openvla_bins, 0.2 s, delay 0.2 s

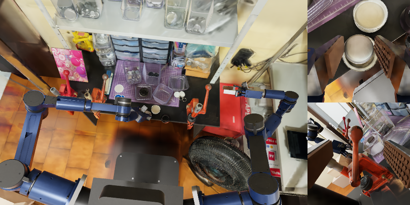R 383 -71 1098, -97 -12 21, 23 -34 91, 64. L -43 62 1234, 31 -3 95, 76 60 -23, 39. Camera 1217, 2 -37 -93

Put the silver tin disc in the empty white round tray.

128 128 128 128 128 128 221 127 131 134 128 128 128 126
